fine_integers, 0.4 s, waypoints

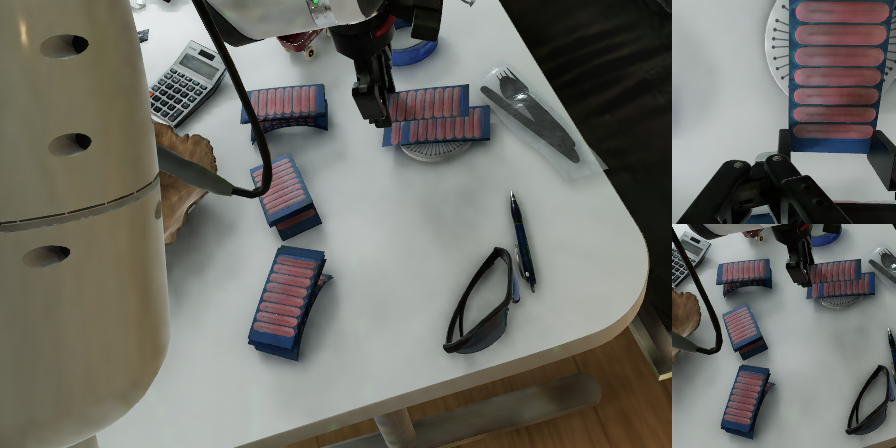R 627 15 51, 0 -1 -100, -100 -5 0, 56. Camera -17 -219 717, 54 31 -78, 18 -95 -25
62747,1520,5132,22745,-21548,116,5625

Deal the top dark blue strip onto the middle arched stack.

61955,1688,5724,22781,-21564,37,4506
